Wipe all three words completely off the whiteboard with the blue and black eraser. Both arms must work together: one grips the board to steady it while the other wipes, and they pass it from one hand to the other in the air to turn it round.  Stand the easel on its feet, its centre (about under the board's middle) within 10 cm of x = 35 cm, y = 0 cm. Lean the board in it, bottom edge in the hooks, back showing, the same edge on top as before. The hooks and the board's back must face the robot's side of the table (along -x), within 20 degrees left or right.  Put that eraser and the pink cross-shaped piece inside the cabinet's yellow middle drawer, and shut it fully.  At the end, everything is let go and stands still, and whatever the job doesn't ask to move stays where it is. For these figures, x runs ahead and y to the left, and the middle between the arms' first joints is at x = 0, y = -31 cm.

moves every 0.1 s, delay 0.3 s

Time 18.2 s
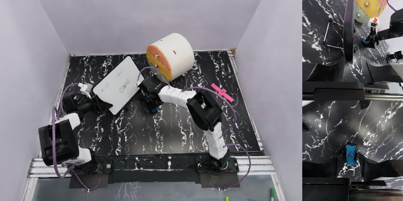C559 R494736381478592532580499559058 L439714376571528564567444450054

R501501499500500499460 L500498501502500500460
R501501499500500499460 L500498501501500500460
R501501499500499500479 L500498500501500500484
R501501499500499500480 L500498500501500500492
R501501499500500500480
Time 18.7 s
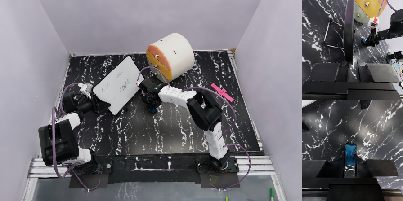C559 R494736381477592532580499559021 L439714376571528564567444450009

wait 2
R500486499
R500471499
R494460507504498503490
R487451516508496508490
R488456517509496509490
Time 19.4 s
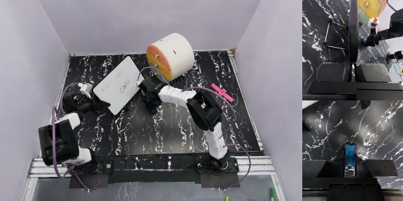C559 R495736381478593531580499559021 L439714376571528564567444450005

R484456523512495512490
R479455530516494516490
R478459528516494515490
R474454532519493518490
R472450533520493519490
